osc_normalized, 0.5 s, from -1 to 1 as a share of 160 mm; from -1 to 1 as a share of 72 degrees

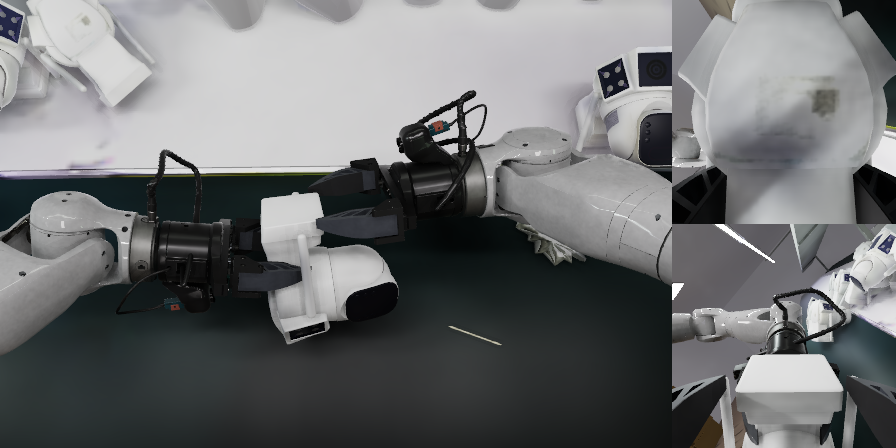R 372 16 183, -15 99 3, 69 13 -71, 89. L 328 45 139, -2 -98 -19, 71 12 -70, 65. Camera 144 1 836, 31 0 -95, 0 -100 0

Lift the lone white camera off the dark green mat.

[0.040, -0.303, 0.213, 0.001, 0.000, 0.000, -0.99, 0.001, 0.001, -0.004, 0.003, 0.001, 0.001, 0.45]
